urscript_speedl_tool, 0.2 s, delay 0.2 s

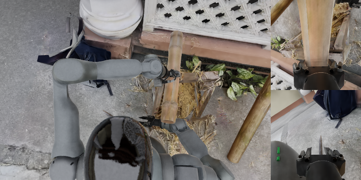R 41 1259 282, -86 46 23, 45 45 77, 45. L 235 925 469, 53 81 27, -85 51 15, 76. Camera 1428, 1 92 38, 100 -1 0

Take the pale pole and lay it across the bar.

speedl(in_tool([-0.103, 0.023, 0.094, -0.03, -0.54, 0.09]), a=5) # right
rq_move(140) # right
speedl(in_tool([0.007, 0.007, 0.018, 0.01, 0.01, -0.03]), a=5) # left
rq_move(160) # left
